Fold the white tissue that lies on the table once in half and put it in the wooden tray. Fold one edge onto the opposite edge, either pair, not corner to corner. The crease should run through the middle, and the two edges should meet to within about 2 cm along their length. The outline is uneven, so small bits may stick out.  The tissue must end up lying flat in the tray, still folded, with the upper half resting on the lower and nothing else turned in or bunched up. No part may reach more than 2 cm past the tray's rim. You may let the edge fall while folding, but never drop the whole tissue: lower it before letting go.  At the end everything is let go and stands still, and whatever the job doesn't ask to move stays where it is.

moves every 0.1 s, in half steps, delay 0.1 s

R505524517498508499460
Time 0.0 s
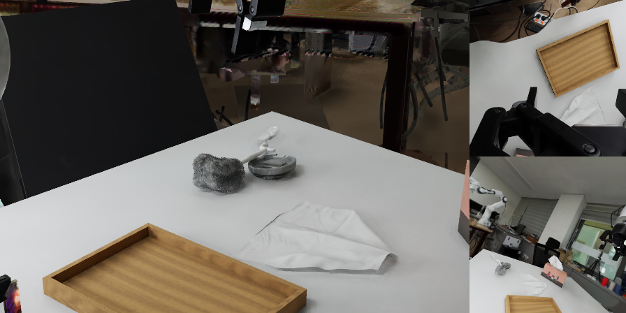C524 R493556422484598512453481586089e417460335

R510548536496516499460
R515570552496524499460
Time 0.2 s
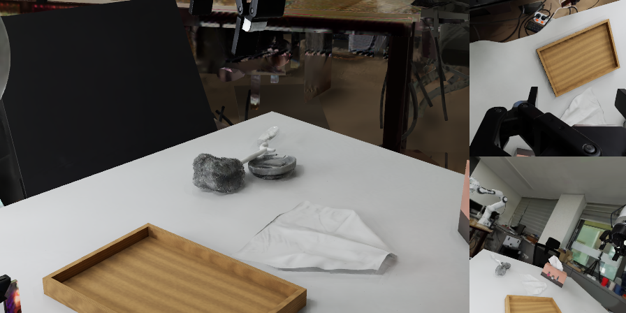C524 R494556422485598512454482587082e418460336

R510564548496520500465
R510568553496522500474
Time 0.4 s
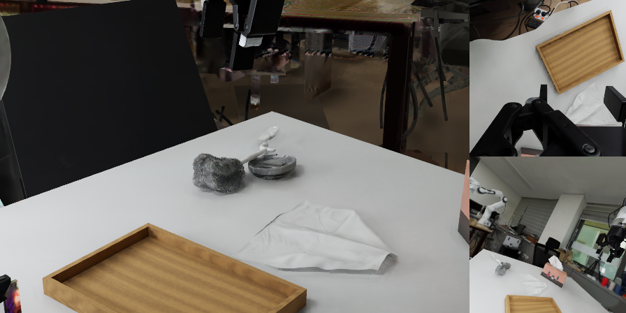C524 R495561425486598512458483589063e420458339

R513570556496524500484
R515574563496528499493
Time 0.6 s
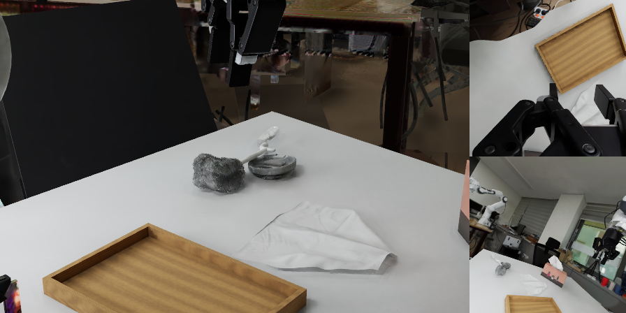C524 R496566428487599511462485591045e424457343

R511562551497522501500
R512564554497524501500
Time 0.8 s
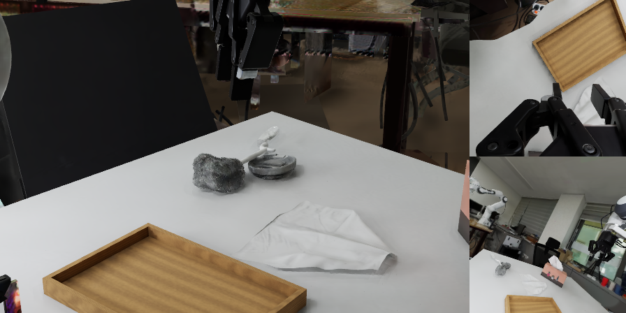C524 R497571432489599511468486594041e427455348

R515564559497526501500
R518570566497528501500
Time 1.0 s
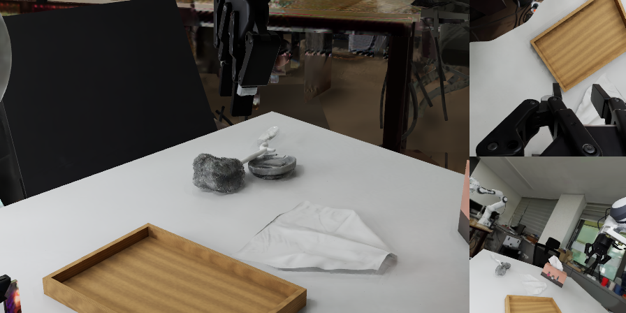C524 R497576435490599510473487595041e431454352

R515556559497522501500
R516562561497524503500
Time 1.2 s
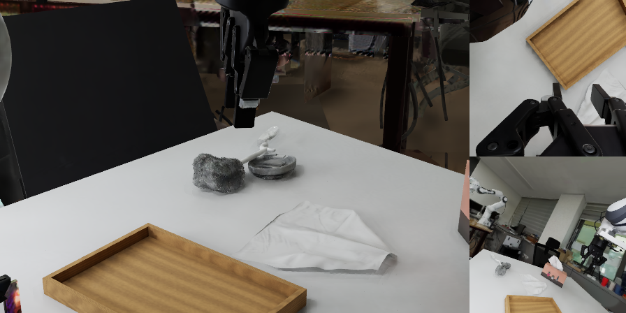C524 R498581438491599510478488597041e435454357

R519564565497526501500
R521572570496528500500
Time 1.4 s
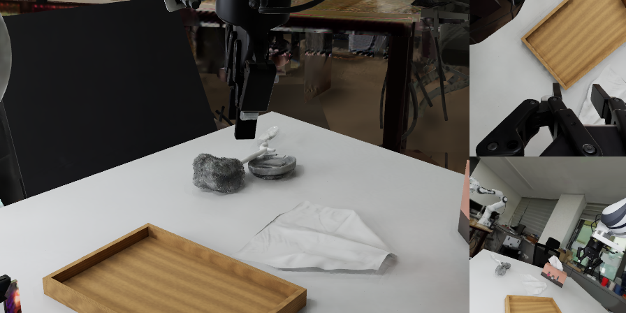C524 R499585442492599510483489598041e440454362

R518560556497522501500
R520566556496522500500
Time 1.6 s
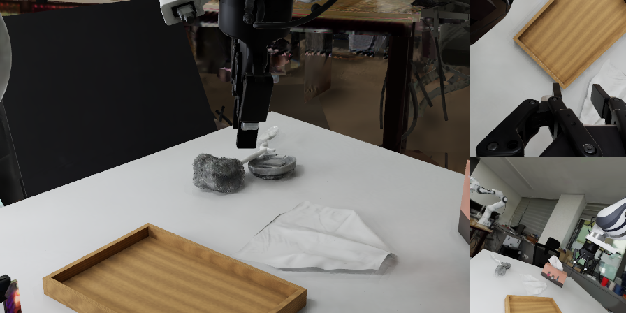C524 R500590446492599510490490599041e444454367

R524568556494524498500
R526576563494526498500
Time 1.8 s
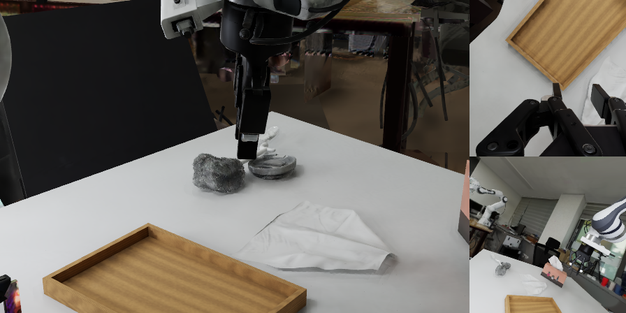C524 R501594449493599509495490599041e449455371

R521562553494520498500
R522568557494520500500
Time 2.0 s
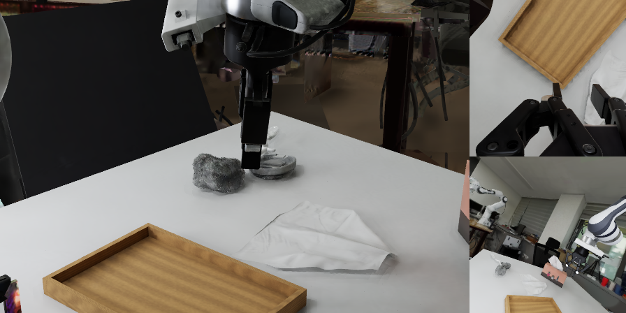C524 R502599453494599508501492600041e453457376

R523570560494522498500
R524576567494526498500
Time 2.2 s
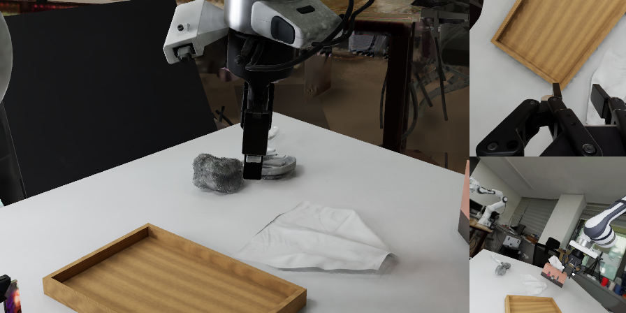C524 R503604456495600507506493600041e458459381

R520564554496522499500
R522568555496522499500
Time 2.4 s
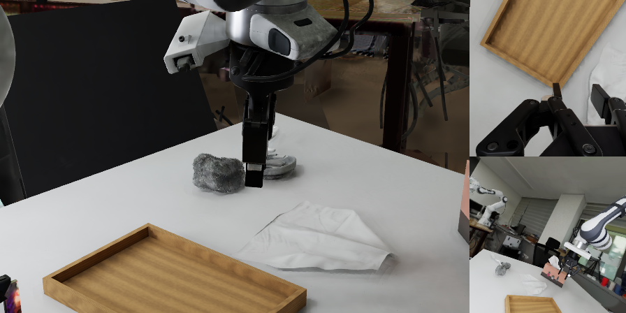C524 R504608460496600507512494599041e462462386

R526572557494524498500
R528578562494526498500
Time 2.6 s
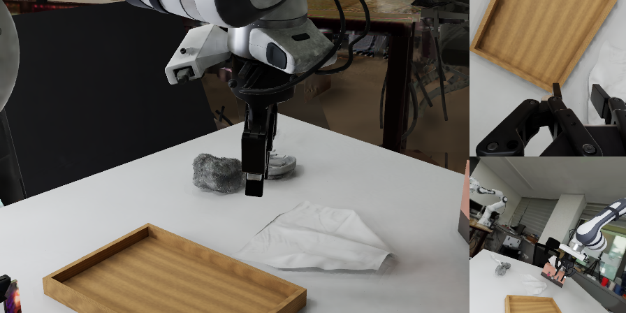C524 R504613463496600506517495598041e465465390

R525566554494520498500
R524570556495520496500
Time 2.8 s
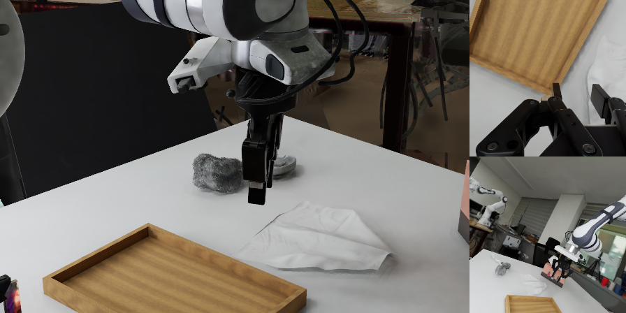C524 R505618467496600505523496597041e468468395

R528572557495522496500
R529576560495524496500
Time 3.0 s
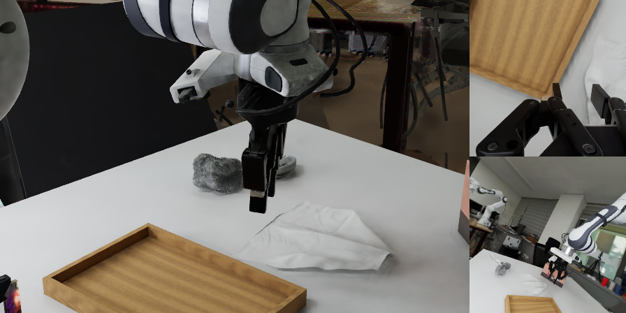C524 R506622470497600504528497596041e470472400

R526566552495520496500
R525562548495518496500
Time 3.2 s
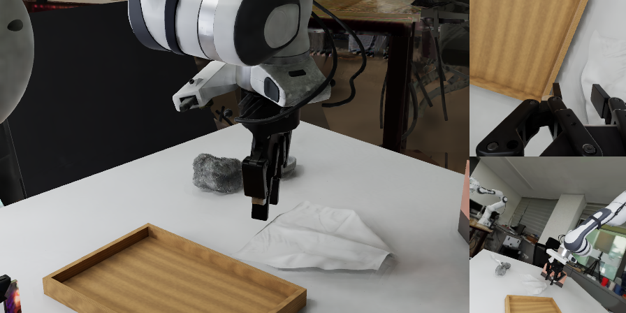C524 R507627474497600503534498594041e471476404

R523554542495516496500
R522546538495516496500
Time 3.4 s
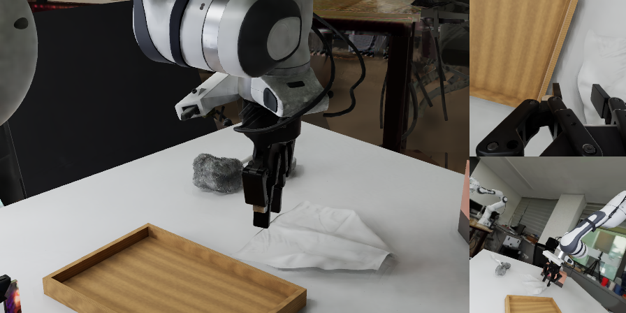C524 R508632477498600502538499593041e472480408

R520540533497514497500
R517534528497512497500
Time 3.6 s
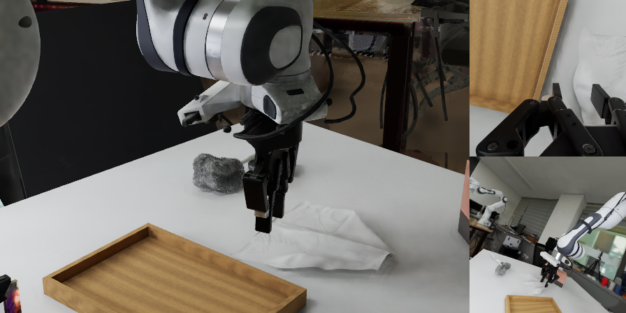C524 R509635480498600502541499591041e472483411

R516528521496508499500
R513524517496508499500
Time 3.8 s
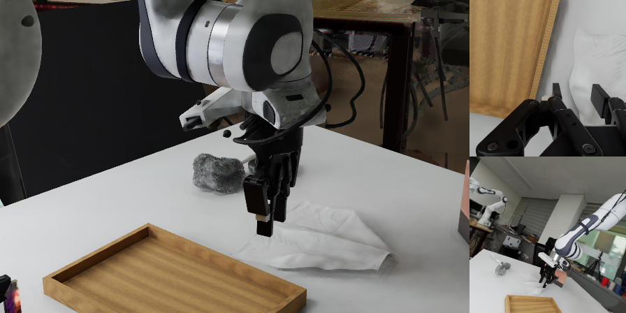C524 R510637481499600502543499590041e473486413

R512520515496508499500
R510518514496508499500
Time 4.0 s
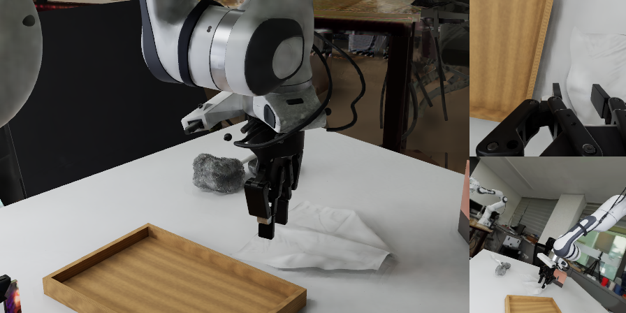C524 R511639483499600502545499589041e473487414

R508518514496506499500
R507514511496506499500
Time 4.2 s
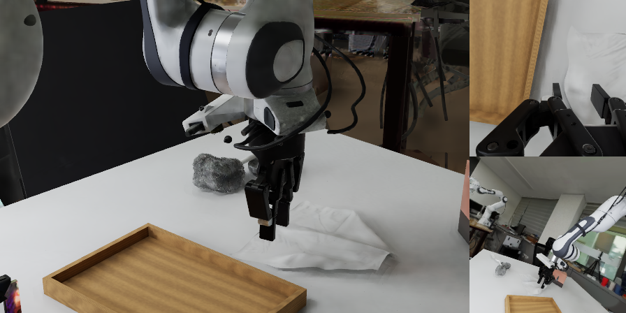C524 R511640484500600501546499589041e473489415

R506510507
R506506502
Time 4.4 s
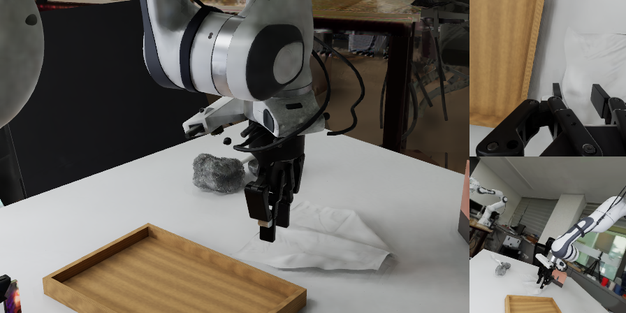C524 R511641485500600501547499588041e473490416

R506504500
R504502500
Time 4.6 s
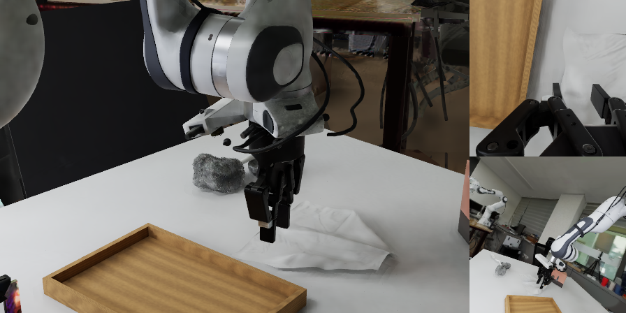C524 R511641485500600501548499588041e473490417

hold
hold
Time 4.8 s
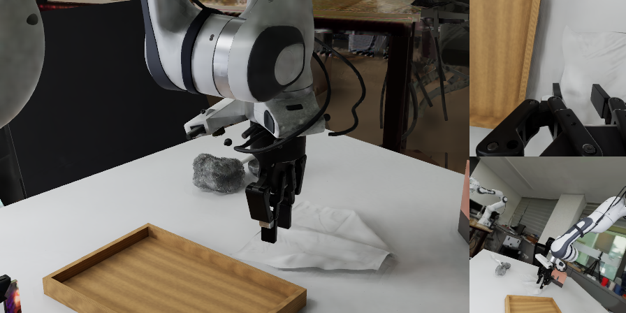C524 R512641485500600501548499588041e473490417

hold
hold
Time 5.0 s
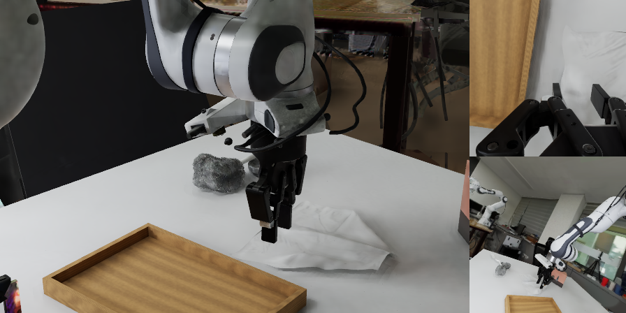C524 R512641485500600500548500587041e473491417

hold
hold
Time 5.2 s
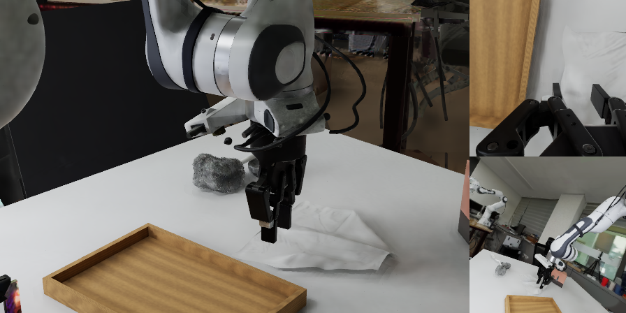C524 R512641485500600500548500587041e473491417

hold
R502506501
R502512501
R504516501499498502500
R505518504
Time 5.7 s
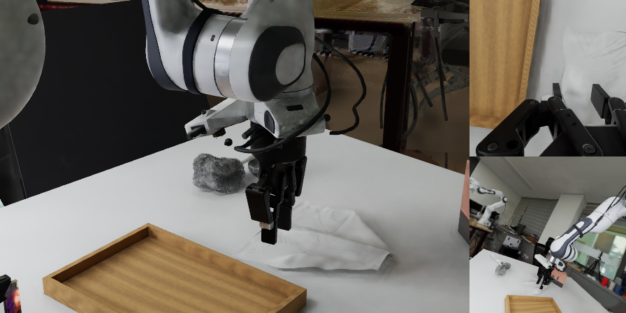C524 R512642485500600500548500587041e473491417

R507520505
R507518505
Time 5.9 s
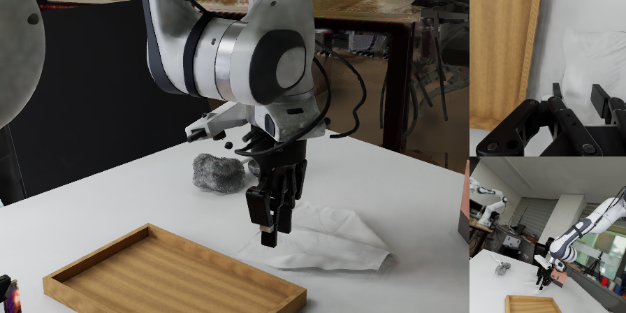C524 R512643485500600499548501587041e473492418

R505520504
R505520504
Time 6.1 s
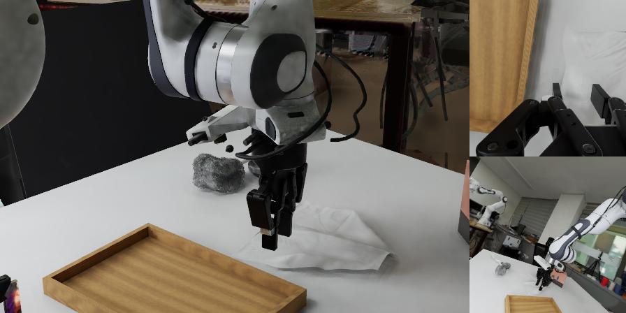C524 R512645485500600499548501587041e474493418

R503518503
R503520503
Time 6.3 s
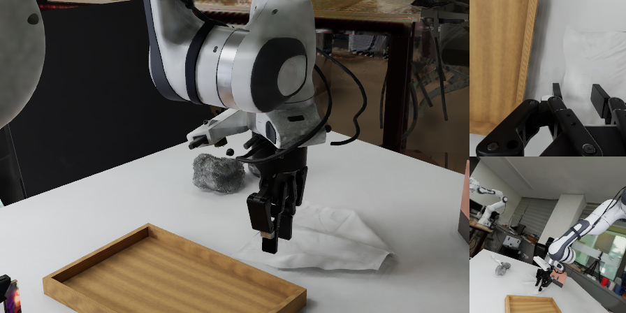C524 R512646485500600499548501587041e474494419

R503520503
R505518504
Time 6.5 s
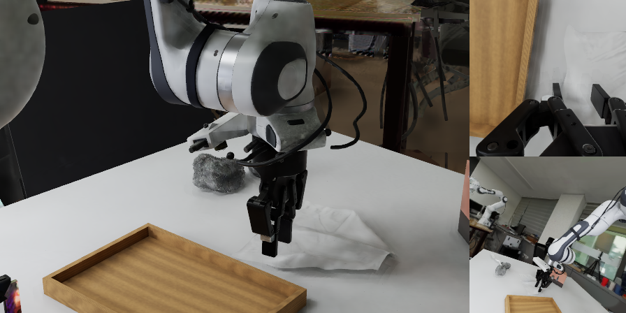C524 R512647485499600498548502587041e474495419

R505518504
R504520506
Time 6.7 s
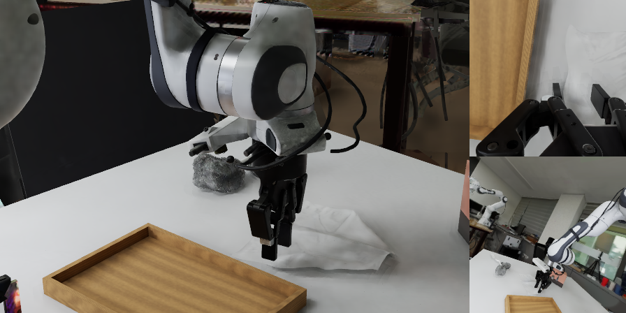C524 R512649485499600498548502587041e474496420

R504520506
R506520507
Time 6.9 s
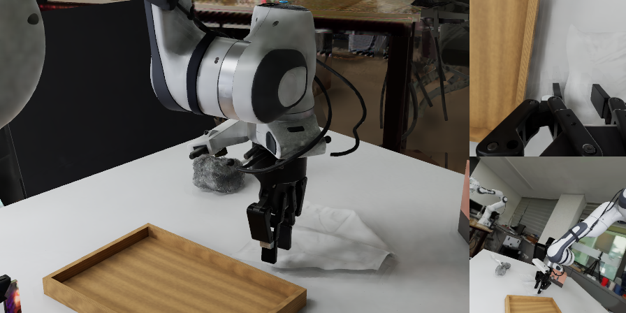C524 R512650485499600497548503587041e475497420

R506520507
R506522507
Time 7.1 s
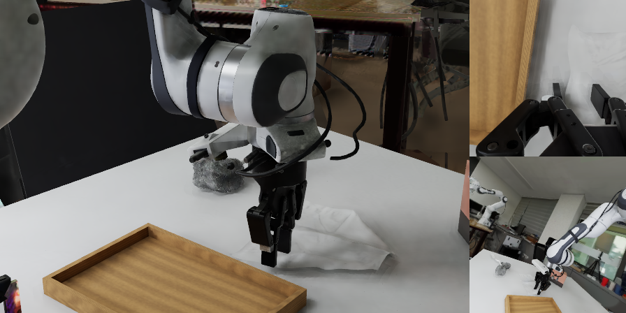C524 R512651485499600497548503587041e475498421

R506522507
R504526506
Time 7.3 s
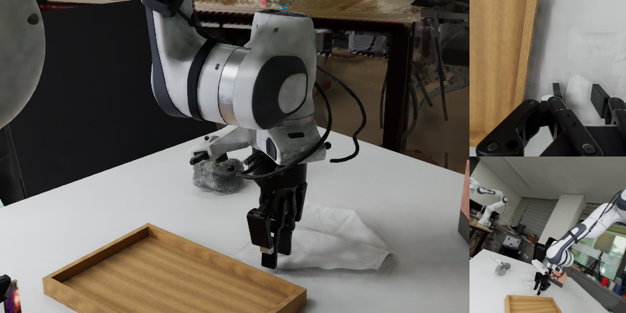C524 R512652485499600497548503587041e475499421

R504530506
R500500500500500500500
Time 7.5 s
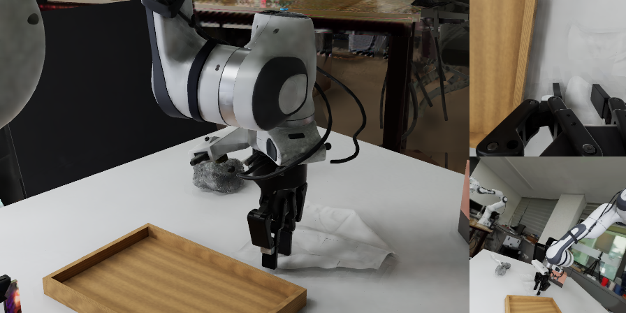C524 R512652485499600497548503587041e475499421

hold
hold
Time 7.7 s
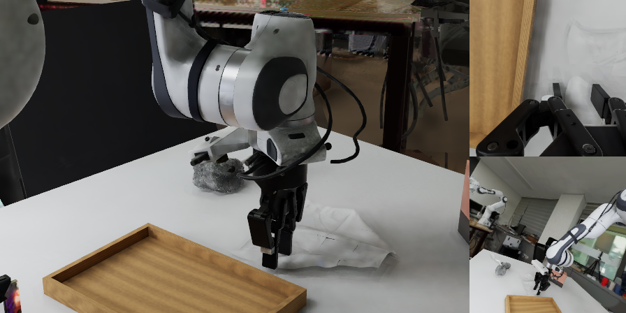C524 R512652485499600497548503587041e475499421

hold
R499498497
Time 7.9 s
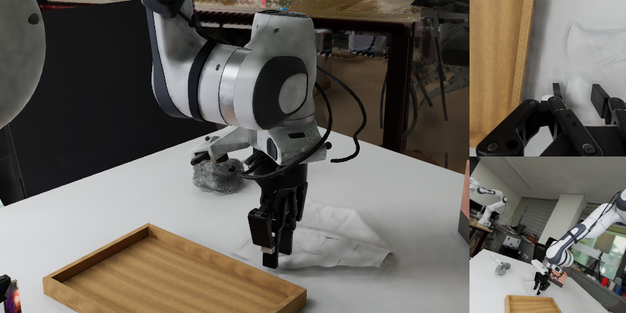C524 R512652485499600497548503588041e475499421

R499494497
R499494497
